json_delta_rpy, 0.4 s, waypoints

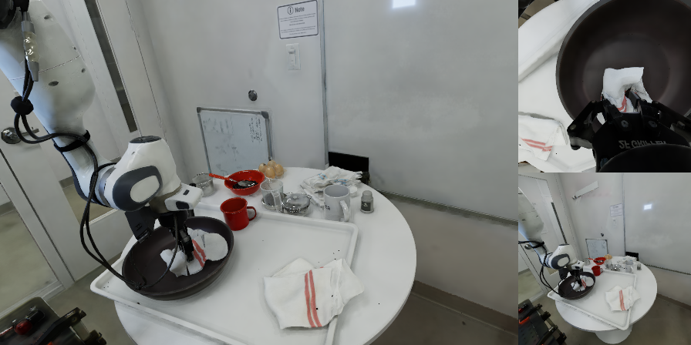R 484 67 62, 2 1 -100, 38 93 1, 51. Camera 133 -518 589, 70 56 -44, 57 -81 -14

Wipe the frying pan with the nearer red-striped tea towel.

{"arm": {"position": {"x": -18.2, "y": -20.3, "z": 29.3}, "rotation": {"roll": -0.3, "pitch": 1.4, "yaw": 0.9}, "grip": 0.15}}
